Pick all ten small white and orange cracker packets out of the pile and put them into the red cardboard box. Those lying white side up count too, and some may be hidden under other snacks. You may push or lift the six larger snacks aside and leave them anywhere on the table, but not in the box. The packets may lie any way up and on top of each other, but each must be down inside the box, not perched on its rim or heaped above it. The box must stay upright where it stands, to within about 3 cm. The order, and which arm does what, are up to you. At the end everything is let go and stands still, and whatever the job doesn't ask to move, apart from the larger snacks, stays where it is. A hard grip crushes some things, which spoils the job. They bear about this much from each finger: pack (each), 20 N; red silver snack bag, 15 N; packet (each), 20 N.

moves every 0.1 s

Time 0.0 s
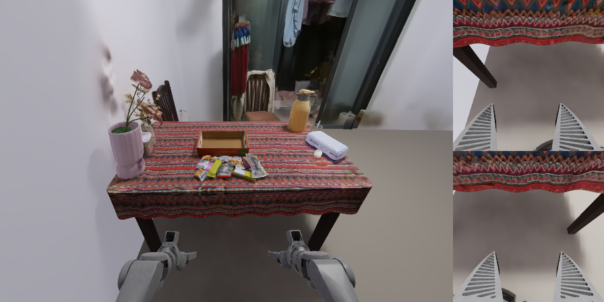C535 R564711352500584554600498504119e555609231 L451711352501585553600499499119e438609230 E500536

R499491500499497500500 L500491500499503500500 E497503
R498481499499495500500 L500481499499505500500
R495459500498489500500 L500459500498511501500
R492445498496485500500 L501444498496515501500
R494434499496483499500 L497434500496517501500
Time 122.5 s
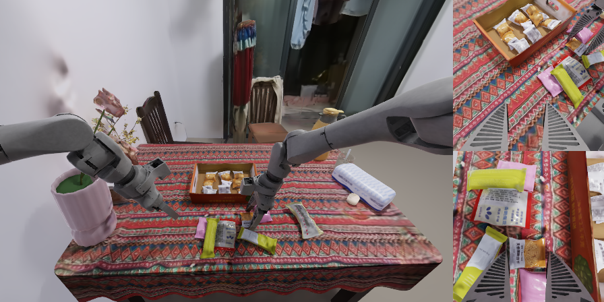C535 R528669367473596499493499600076e595538316 L452641357523594527576500436070e385525278 E500536

R500503499500500500493
R499502499500500500490
R499501500500500500493
R499501501500500500495
hold
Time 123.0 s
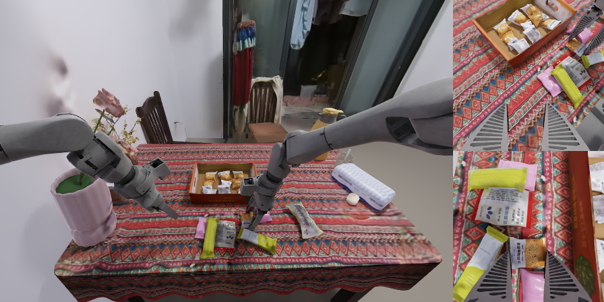C535 R527669367473596499493499600068e595538316 L452641357523594527576500436070e385525278 E500536

hold
hold
R500501501500500500506
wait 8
R499494503
R498487505
R498471506500505500500
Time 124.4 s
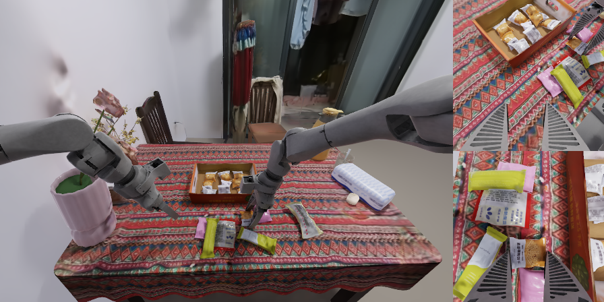C535 R527666367473596499494500600068e595536316 L452641357523594527576500436070e385525278 E500536

R497459504500509500500
R498450507501519500500
R497447509501528500500
R501460506501523500500e510490495
R503474504500514499500e507498496
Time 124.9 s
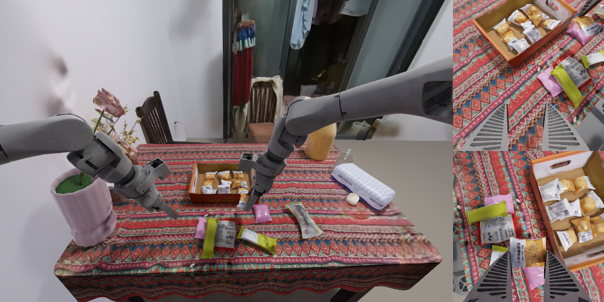C535 R525644370474596509527498596068e599527314 L452641357523594527576500436070e385525278 E500536

R504490499499507500500
R502499497
R500502497
R499501498
R499501498
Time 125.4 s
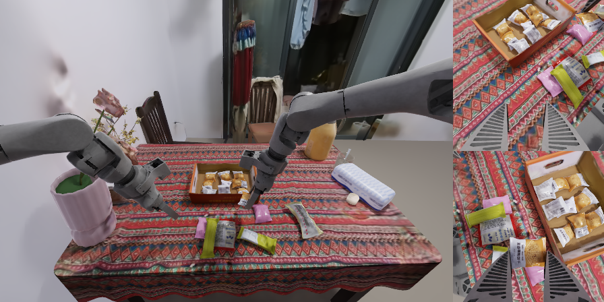C535 R526643370474596509530499595068e600527314 L452641357523594527576500436070e385525278 E500536

hold
hold
R498501503500504501500
R496501507500509501500
R494500518502519503500
R492501525503526505500
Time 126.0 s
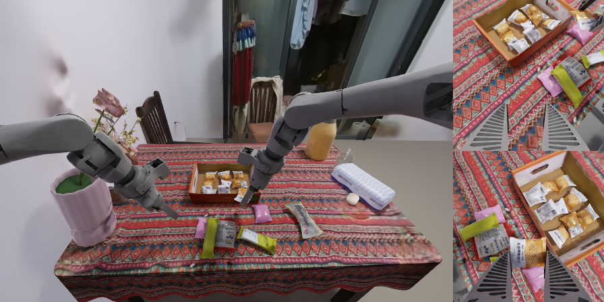C535 R522642375473595516548499588068e599531314 L452641357523594527576500436070e385525278 E500536

R493503527503530505500
R492504528504532504500
R488503530505532504500e495530500
R487504531506532505500e491532501
R488508528506533504500
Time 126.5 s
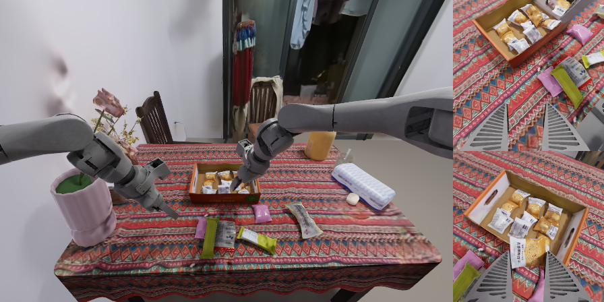C535 R517642389481590538588498547068e596543314 L452641357523594527576500436070e385525278 E500536

R486506527506533503500
R483515526506530503500
R484529525506528502500
R489536512503516501500
R491536502501506501500e482512501
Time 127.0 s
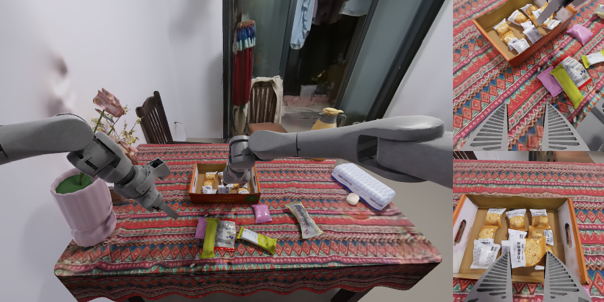C535 R511653399498586550600499507068e583555316 L452641357523594527576500436070e385525278 E500536

R499528501e491502502
R498516504
R499505506501500500514
R501503502500500500511
R501501501500500500507
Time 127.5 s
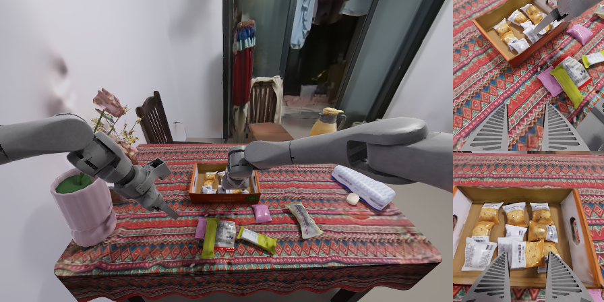C535 R511659400498586551600499506078e581556316 L452641357523594527576500436070e385525278 E500536

Re500493503
Re500493503
R499496505
R499499503
hold
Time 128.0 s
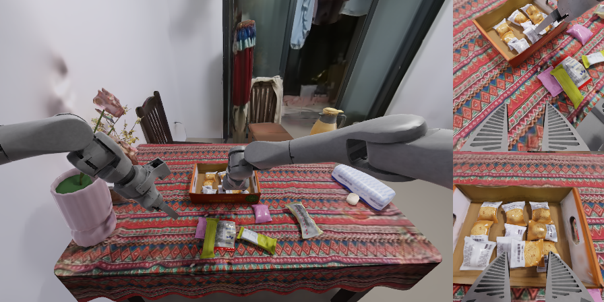C535 R511660400498586550600499506078e581555317 L452641357523594527576500436070e385525278 E500536

hold
hold
hold
hold
hold
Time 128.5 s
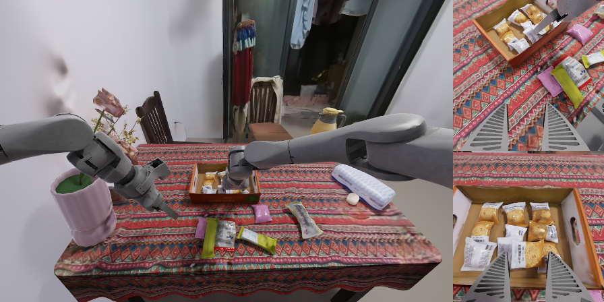C535 R511660400498586551600499506078e581554317 L452641357523594527576500436070e385525278 E500536

hold
R500491499
R500481500
R506461496500497500500
R509445491500495500500
R528457477498488500500e548456492
